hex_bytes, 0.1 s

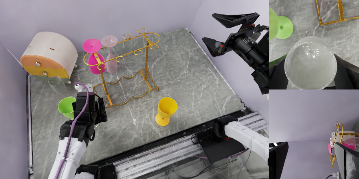R 265 382 475, -42 1 91, 0 100 -2, 91. L -182 690 284, -14 74 66, 98 1 20, 68. Camera 833, 0 86 51, 100 0 0

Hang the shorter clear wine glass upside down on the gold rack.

7D18328147F57F17FD00080E80276B7D77F97C0B28
